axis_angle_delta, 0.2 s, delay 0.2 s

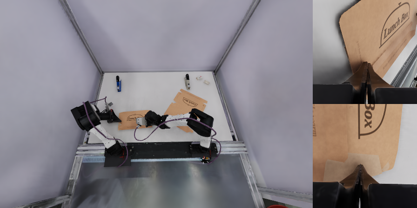R 237 89 24, 39 57 -72, 86 4 51, 0. L 236 325 15, 25 -78 -57, -6 -60 79, 0. Camera -140 39 951, 49 -1 -87, -3 -100 0

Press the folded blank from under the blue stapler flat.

right position: -0.6 -0.2 -0.7; rotation: 0.15 0.81 0.57 1.7
left position: 0.7 0.3 -0.4; rotation: 0.44 -0.90 -0.02 2.2
